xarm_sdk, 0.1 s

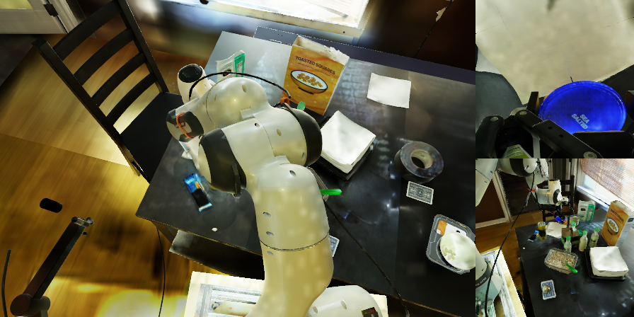R 632 333 60, 14 2 -99, -12 99 0, 88. Camera 8 126 1035, 46 6 -89, 12 -99 0
arm.set_servo_cartesian([631.5, 333.3, 59.9, -179.9, 8.3, -173.2])
arm.set_gripper_position(850)

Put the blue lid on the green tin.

arm.set_servo_cartesian([629.0, 333.2, 60.7, -180.1, 8.2, -173.2])
